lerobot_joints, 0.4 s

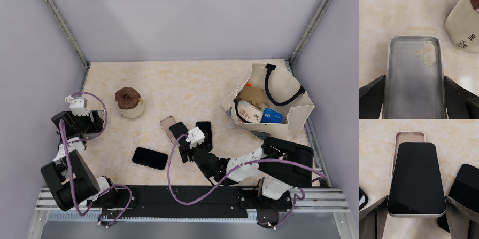R joints 71 91 23 48 40 11, 212 -5 83, 84 47 -28, 49 -87 1, 72. L joints 33 73 29 10 30 15, 317 418 95, 87 -4 -49, -1 -100 6, 75. Camera -163 -5 955, 49 4 -87, 1 -100 -4
{"right_j1.pos": 70.6, "right_j2.pos": 90.5, "right_j3.pos": 22.8, "right_j4.pos": 48.4, "right_j5.pos": 40.0, "right_j6.pos": 11.5, "right_grip.pos": 83, "left_j1.pos": 32.6, "left_j2.pos": 73.2, "left_j3.pos": 29.2, "left_j4.pos": 10.1, "left_j5.pos": 29.8, "left_j6.pos": 14.9, "left_grip.pos": 87}

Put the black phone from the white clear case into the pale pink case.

{"right_j1.pos": 70.6, "right_j2.pos": 90.5, "right_j3.pos": 22.8, "right_j4.pos": 48.4, "right_j5.pos": 40.0, "right_j6.pos": 11.5, "right_grip.pos": 69, "left_j1.pos": 31.3, "left_j2.pos": 88.8, "left_j3.pos": 24.9, "left_j4.pos": 35.9, "left_j5.pos": 27.6, "left_j6.pos": 13.7, "left_grip.pos": 69}
